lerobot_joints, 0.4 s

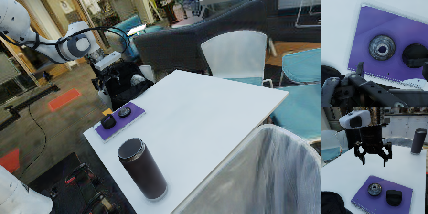R joints 30 23 1 -115 0 137 -75, 524 305 187, 0 0 -100, -97 -23 0, 88. Camera 275 -646 563, 37 77 -52, 73 -59 -34
{"j1.pos": 29.6, "j2.pos": 22.8, "j3.pos": 0.5, "j4.pos": -114.6, "j5.pos": -0.2, "j6.pos": 137.1, "j7.pos": -74.5, "grip.pos": 100}

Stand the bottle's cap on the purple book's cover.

{"j1.pos": 29.6, "j2.pos": 22.8, "j3.pos": 0.5, "j4.pos": -114.6, "j5.pos": -0.1, "j6.pos": 136.6, "j7.pos": -74.6, "grip.pos": 100}
